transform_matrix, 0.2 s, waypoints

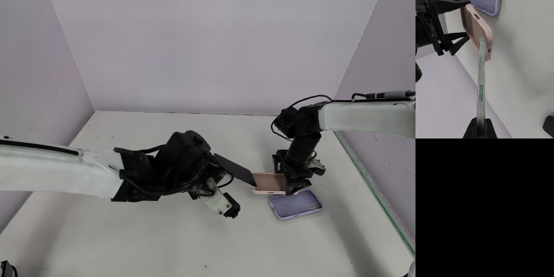R 327 -229 61, -6 11 -99, 98 17 -4, 75. L 270 -28 167, 57 -60 -56, -17 58 -80, 8. Camera -91 4 594, 76 0 -66, 2 -100 1
right matrix: -0.165 0.985 -0.056 0.327 0.979 0.171 0.114 -0.229 0.122 -0.036 -0.992 0.061; gripper: 0.075
left matrix: -0.801 -0.166 0.575 0.270 -0.550 0.581 -0.600 -0.028 -0.235 -0.797 -0.557 0.167; gripper: 0.008

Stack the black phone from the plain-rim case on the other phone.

right matrix: -0.249 0.968 0.040 0.335 0.967 0.246 0.065 -0.247 0.053 0.055 -0.997 0.071; gripper: 0.035
left matrix: -0.762 -0.160 0.628 0.279 -0.618 0.472 -0.629 0.008 -0.195 -0.867 -0.458 0.183; gripper: 0.000
